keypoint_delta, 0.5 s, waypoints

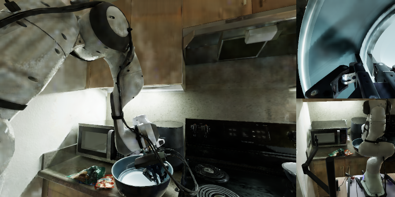R 68 373 602, 33 94 1, -94 33 13, 16. Camera 423, 0 -7 100, 100 -2 0

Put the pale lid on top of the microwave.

R500500500485505502515495498
